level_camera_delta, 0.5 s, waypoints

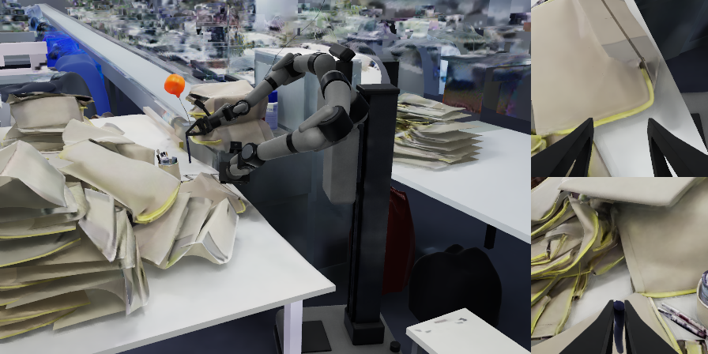R -312 569 2079, -88 34 -34, -21 36 91, 8. L -114 642 1725, -14 64 76, 99 10 10, 43. Camera 812, 0 34 94, 100 0 0

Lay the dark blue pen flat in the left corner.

R593507370510441536492 L447478563553502512501
